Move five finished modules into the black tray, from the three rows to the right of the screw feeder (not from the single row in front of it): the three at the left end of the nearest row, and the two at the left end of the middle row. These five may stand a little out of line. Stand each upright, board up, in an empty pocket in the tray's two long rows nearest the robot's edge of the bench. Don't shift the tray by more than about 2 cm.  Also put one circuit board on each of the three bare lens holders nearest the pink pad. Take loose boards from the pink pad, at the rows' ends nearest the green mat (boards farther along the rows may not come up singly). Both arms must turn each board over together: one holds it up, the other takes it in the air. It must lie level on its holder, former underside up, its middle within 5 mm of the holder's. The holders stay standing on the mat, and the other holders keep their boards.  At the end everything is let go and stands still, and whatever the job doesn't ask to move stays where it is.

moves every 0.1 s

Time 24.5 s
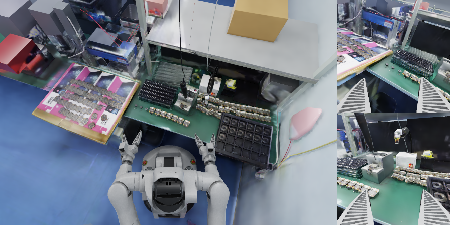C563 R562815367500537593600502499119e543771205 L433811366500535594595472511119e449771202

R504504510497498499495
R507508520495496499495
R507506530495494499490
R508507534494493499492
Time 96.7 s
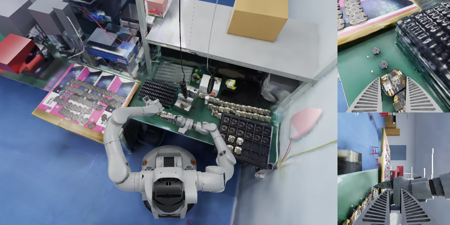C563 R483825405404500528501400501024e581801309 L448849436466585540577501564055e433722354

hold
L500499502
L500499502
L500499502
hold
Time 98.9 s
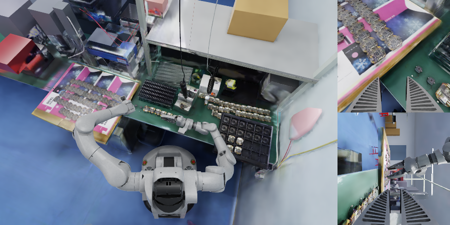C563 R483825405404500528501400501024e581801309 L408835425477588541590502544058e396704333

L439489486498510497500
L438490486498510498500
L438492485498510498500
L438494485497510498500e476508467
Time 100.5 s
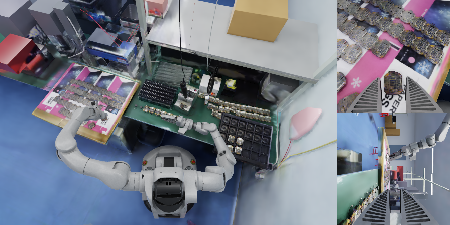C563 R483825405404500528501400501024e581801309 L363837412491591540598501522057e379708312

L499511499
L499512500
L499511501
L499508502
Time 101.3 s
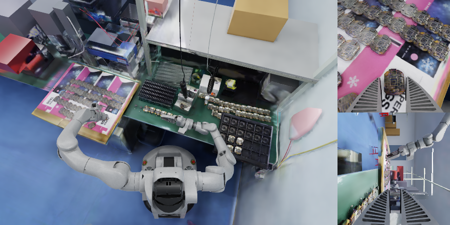C563 R483825405404500528501400501024e581801309 L363842412491591539598501522057e379710314

L500500500
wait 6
L500500501
L500501502
L501501502
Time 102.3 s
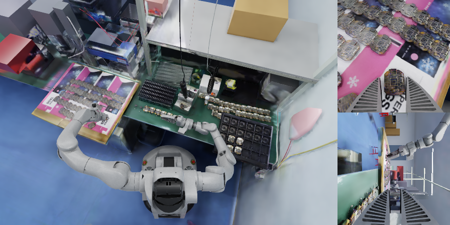C563 R483825405404500528501400501024e581801309 L363842412490591539598501521057e379710314

L501500502
L501500501500499499495
L501499501500499499495
L501499501500500499490
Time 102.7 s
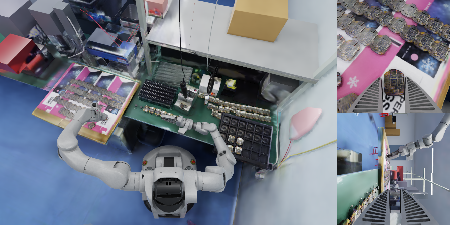C563 R483825405404500528501400501024e581801309 L362842412490591540598501522050e379710314

L501500501500500499490
L501500500500500500490
L501501499500500500490
L501500499500500500490
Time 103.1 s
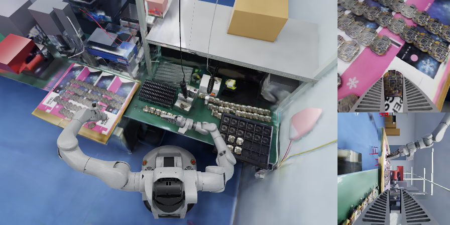C563 R483825405404500528501400501024e581801309 L363842412491591540598501522040e380710314

L501500499500500500490
L500500500500500500495
L500500500500500500495
L500500500500500500495
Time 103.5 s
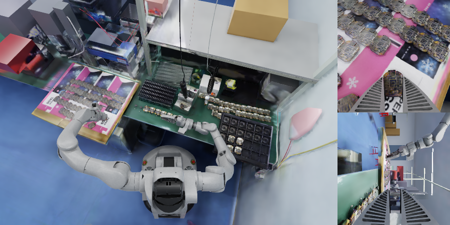C563 R483825405404500528501400501024e581801309 L363842412491591540598501522040e379710314

L500488500500500500505
L500476500
L517473511500508499500
L533476521500517499500
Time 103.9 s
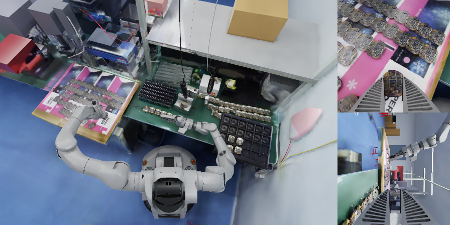C563 R483825405404500528501400501024e581801309 L368834415495591540599499514040e381706314

L544483530500524501500
L552492533500528501500
L558496529500530501500e523499531
L559497526500531502500e523502528
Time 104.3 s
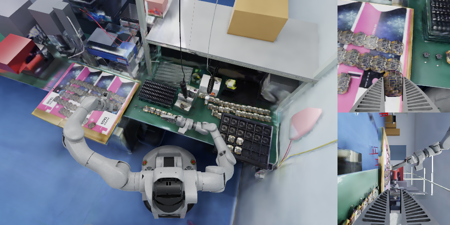C563 R483825405404500528501400501024e581801309 L390829428511591540597500474040e389703325

L561500512499530501500
L564499505499530501500
L567496496500529501500
L569495487501529500500e505496503
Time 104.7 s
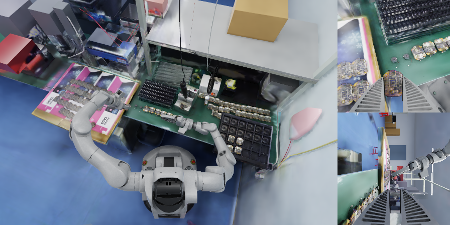C563 R483825405404500528501400501024e581801309 L416828429525591531577500437040e396702332

L567494480501528500500e501497499
L564497475500526500500
L565496474500526500500
L566493477500526500500
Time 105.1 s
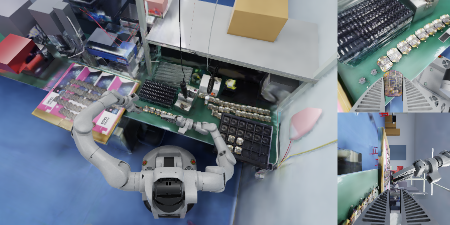C563 R483825405404500528501400501024e581801309 L439826420534591521553500415040e398700333

L563493478500525500500
L560495478501525500500e512502510
L546498481501520500500e507505508
L531504483499513500500
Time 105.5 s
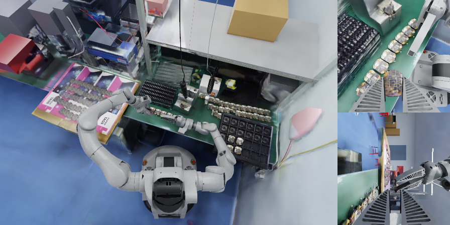C563 R483825405404500528501400501024e581801309 L463823412540591509522500402040e404699337

L516502492499507500500
L506500498500503500500
hold
hold
hold
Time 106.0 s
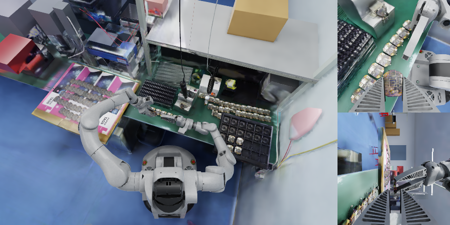C563 R483825405404500528501400501024e581801309 L466824411541591507518499402040e405699338

R492499503
R483499506
R474498510
R470497512
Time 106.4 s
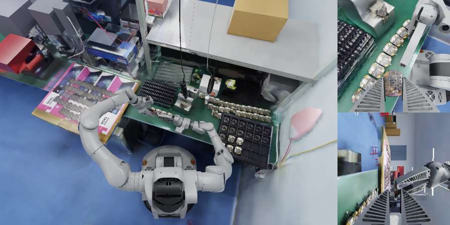C563 R476825406404500528500400501024e577801311 L466824411541591507517500402040e405699338

R473496511501501501496
R477497510501501501496
R487500505
R495501503
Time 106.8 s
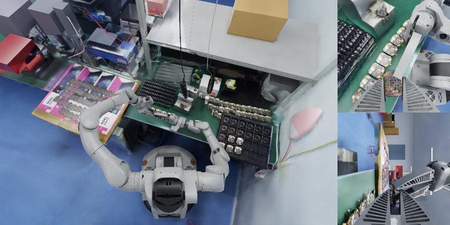C563 R469824409404498529502400501020e572802313 L466824411541591507517500402040e405699338

R499501502500500499495
R499501501500500499495
R499501501500500499491
R500499501500500500493
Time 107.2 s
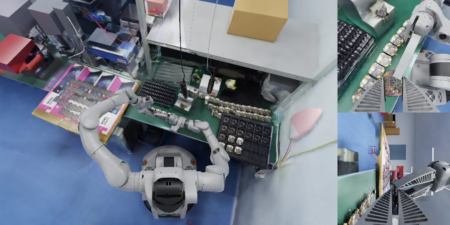C563 R468825409404499529501400501009e572802313 L466824411541591507517500402040e405699338

R500499501500500500495
R500498501501500500495
R500498500501500500495 L499501500500500500525
R500498500500500500495 L499501500500500500525
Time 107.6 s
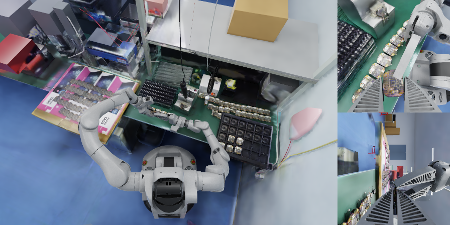C563 R468824409404499529501400500005e572802313 L466824411541591507517500401055e405699337

R500500500500500500495 L500494500500499500516
R500501500500500500505 L500486500500499499500
R500501500490500503500 L500483499501497494506
R500502500480500506500 L501484499502495490505
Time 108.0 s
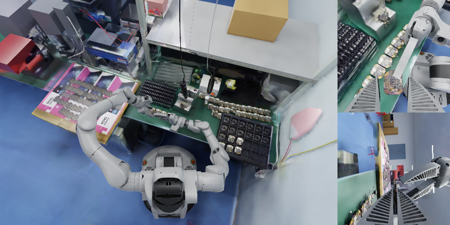C563 R469824410404499529504401510005e571802314 L466819411544589510520501402067e402698335

R500499499471499509500 L501487500502495490505
R499500499466499511500 L502489499501496492500
R499500498466500512500 L502493499500498495500
R498501497466500511500 L502497499
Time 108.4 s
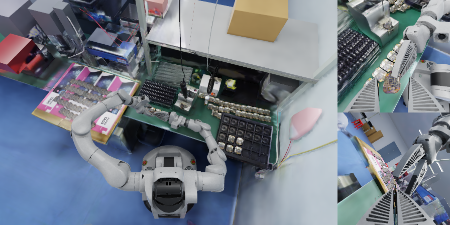C563 R469822411405498530518418554005e567803313 L466816411551585513524501403070e396700331

R498507495460499512500 L502499499
R498506495456499514500
R499507495451499515500
R498508493450498515500 L502499499
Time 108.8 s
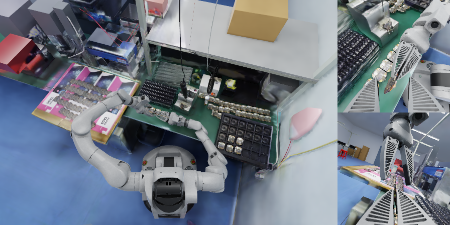C563 R469822411405498530529471591005e569805307 L466816411552585513524501403070e396700331

R499507494451499515500
R500505496452500515500
R499505494451499515500
R499504494450498516500e493501500
